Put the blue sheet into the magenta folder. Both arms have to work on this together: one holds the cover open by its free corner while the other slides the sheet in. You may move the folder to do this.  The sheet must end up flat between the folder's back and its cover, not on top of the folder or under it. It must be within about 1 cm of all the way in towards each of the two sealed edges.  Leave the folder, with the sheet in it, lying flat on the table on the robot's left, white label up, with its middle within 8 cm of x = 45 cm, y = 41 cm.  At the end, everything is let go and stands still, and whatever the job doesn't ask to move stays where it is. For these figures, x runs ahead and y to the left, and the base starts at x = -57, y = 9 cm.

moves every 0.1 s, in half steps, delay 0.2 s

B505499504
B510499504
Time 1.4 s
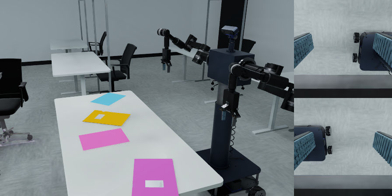C520 R543652831501600501464500593085 L625677610501600498462502593086 E500536

B515498505
B518498506
B519497506
B519497506
B519497506
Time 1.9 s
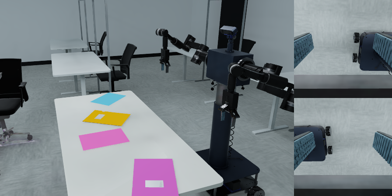C520 R539652829501600501463500593085 L623677609501600498461502592086 E500536

B519497506
B519498506
B519498506
B519498506
B519497506
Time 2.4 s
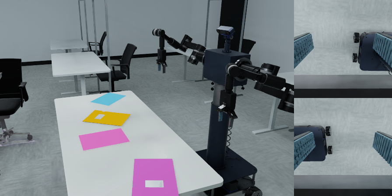C520 R531652825501600501461500592085 L619677607501600498460502592086 E500536

B519497506
B519497506
B519497506
B519497506
B519497506
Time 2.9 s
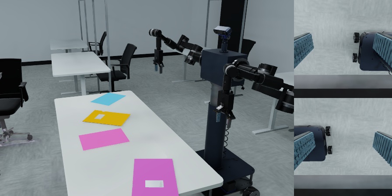C520 R524652821501600501460500592085 L615677604501600498458502591086 E500536

B519497506
B519498506
B519498506
B519498506
B519497506
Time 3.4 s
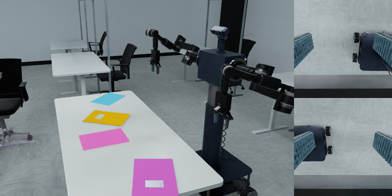C520 R517652818501600501458500591085 L611677602501600498457502590086 E500536

B519497506
B519497506
B519497506
B519497506
B519497506
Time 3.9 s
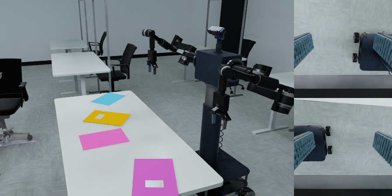C520 R510652814501600501457500590085 L607677599501600498456502590086 E500536

B519497506
B519497506
B519497506
B519498506
B519498506
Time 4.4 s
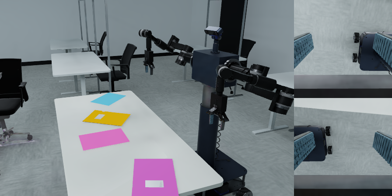C520 R503652810501600501456500590085 L603677597501600498454502589086 E500536

B519498506
B519497506
B519497506
B519497506
B519497506
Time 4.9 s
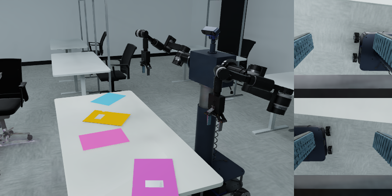C520 R496652805501600501454500589085 L599677594501600498453502588086 E500536

B519497506
B519497506
B519497506
B519497506
B518498506
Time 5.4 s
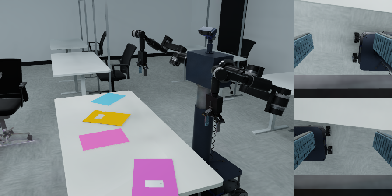C520 R489652801501600501453500588085 L595677591501600499452502588086 E500536

B518498506
B518498506
B519497506
B519497506
B519498506
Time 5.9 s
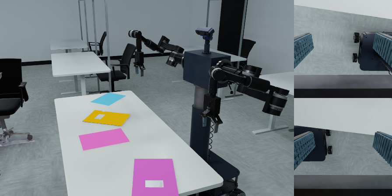C520 R482652797501600501452500588085 L592677588501600499451502587086 E500536

B519498506
B519498505
B519498506
B519498506
B519498506
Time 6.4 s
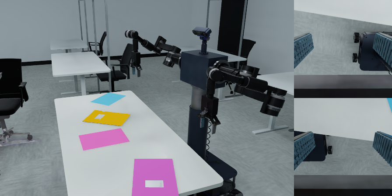C520 R475652792501600501451500587085 L588677586501600499449502586086 E500536

B519498506
B519498506
B519498506
B519498506
B514499504
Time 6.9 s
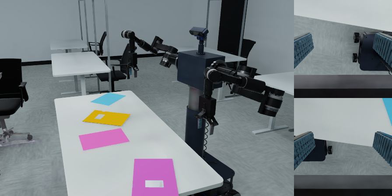C520 R469652788501600501449500586085 L584677583501600499448502585086 E500536

B509500502
hold
hold
hold
hold
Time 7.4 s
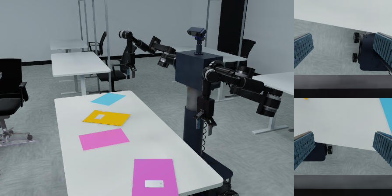C520 R465652785501600501449500586085 L582677581501600499447502585086 E500536

R494512510500498500467
R489522519500494500467
R474544538500490500460
R462562554500486500470
R455578569500482500488
R452588578500478500500
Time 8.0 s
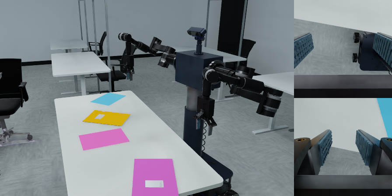C520 R459661793501600501441500581029 L582677581501600499447502585086 E500536

R450592582500478500500
R451590580498478499500
R451590580498476499500
R451590580500474500500
R455590578500474500500
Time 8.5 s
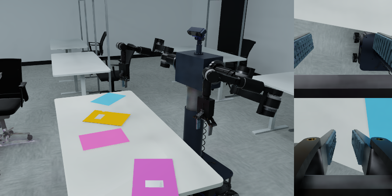C520 R447682811500600500424500565026 L582677581501600499447502585086 E500536

R458588573500476500500
R469582554501482498500
R480576537501488498500
R490560520500494500500
R498546508
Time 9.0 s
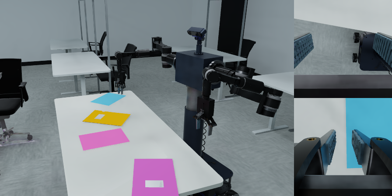C520 R435707830500600500411500546026 L582677581501600499447502585086 E500536

R501528503
R502514501
R500506500
hold
hold
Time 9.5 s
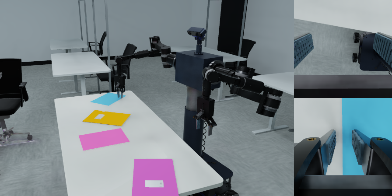C520 R435713831500600500411500545026 L582677581501600499447502585086 E500536

hold
R500502500
R500504500
hold
R499504502
R499504502503498499500
hold
R500502500
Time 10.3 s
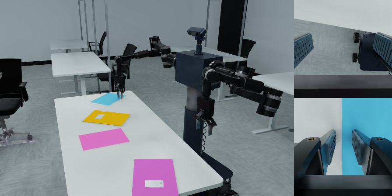C520 R434714831500600500411500545026 L582677581501600499447502585086 E500536

R499504502
hold
R500502500
R500504500
hold
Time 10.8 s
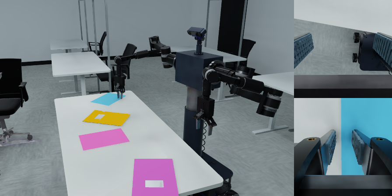C520 R434715831500600501410500544026 L582677581501600499447502585086 E500536

hold
R500504500
R500504500
hold
R500502500
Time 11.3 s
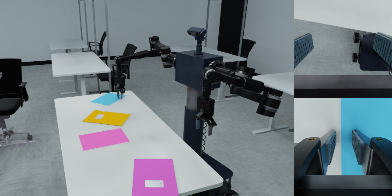C520 R434716831500600501410500544026 L582677581501600499447502585086 E500536

R500504500
hold
R500502500
R500504500
hold
hold
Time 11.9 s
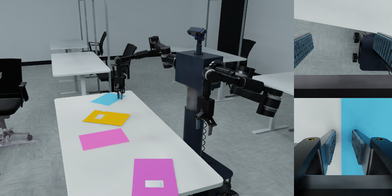C520 R434716831500600501410500544026 L582677581501600499447502585086 E500536

R500502500
R500504500
R500500500
R500500500
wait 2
R500498500500500500474
R500496500500500500474
R502498501500500500486
R500500500500500500493
